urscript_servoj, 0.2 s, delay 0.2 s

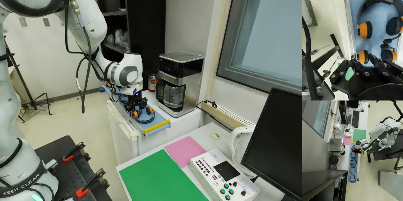R joints -20 16 26 -134 -13 148 127, 513 68 208, -1 1 -100, 95 -32 -1, 50. Camera 106 -503 697, 59 64 -50, 73 -68 -1
servoj([-0.3452, 0.2855, 0.4544, -2.3353, -0.2184, 2.5833, 2.2082])
rq_move(110)

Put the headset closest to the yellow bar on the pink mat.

servoj([-0.3210, 0.2731, 0.4387, -2.3460, -0.2231, 2.5921, 2.2228])
rq_move(227)
